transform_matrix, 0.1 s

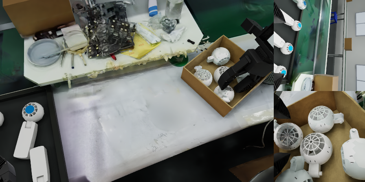R 273 -417 55, 12 49 -86, -46 -74 -49, 69. L 474 230 230, 95 -14 -27, -15 -99 -2, 94. Camera 173 49 730, 37 -32 -88, -65 -76 0
right matrix: 0.878 -0.463 0.120 0.273 -0.458 -0.739 0.495 -0.417 -0.140 -0.489 -0.861 0.055; gripper: 0.069
left matrix: 0.262 -0.150 0.953 0.474 -0.058 -0.989 -0.140 0.230 0.963 -0.018 -0.268 0.230; gripper: 0.094

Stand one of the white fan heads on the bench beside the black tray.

right matrix: 0.878 -0.465 0.115 0.274 -0.456 -0.740 0.495 -0.409 -0.145 -0.487 -0.861 0.041; gripper: 0.068
